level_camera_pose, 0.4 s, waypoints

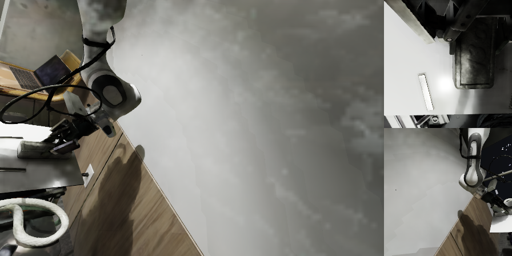R -279 437 459, -38 82 -42, 74 0 -68, 50. Camera 513, 16 24 96, 83 -55 0
R430609365462582458574500432050

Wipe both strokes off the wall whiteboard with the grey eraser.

R430609365462582458574500432089
